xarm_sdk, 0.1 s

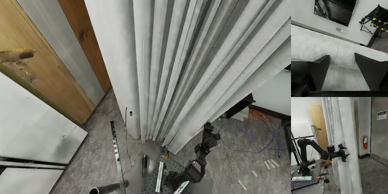R 498 -57 197, 99 17 -4, 2 -32 -95, 60. Camera -38 193 1127, 43 28 -86, 54 -84 0
arm.set_servo_cartesian([497.8, -57.2, 196.9, -92.2, -18.6, -79.7])
arm.set_gripper_position(595)

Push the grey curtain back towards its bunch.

arm.set_servo_cartesian([494.2, -38.9, 198.7, -92.2, -19.3, -77.2])
arm.set_gripper_position(567)
